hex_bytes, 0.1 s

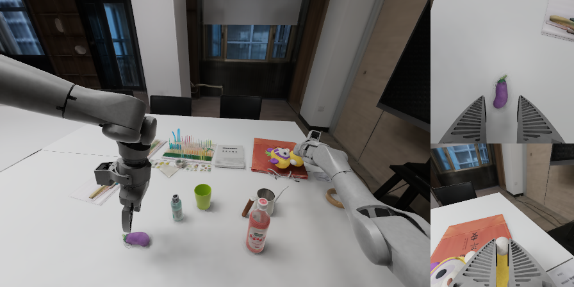R 472 501 804, 31 47 83, 90 15 -42, 23. L -268 498 370, -24 97 -1, 0 0 100, 67. Base. Camera 618, 0 50 87, 100 -1 0

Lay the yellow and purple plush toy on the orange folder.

7BF801848800800800FFF8008008008008008006F9800800800
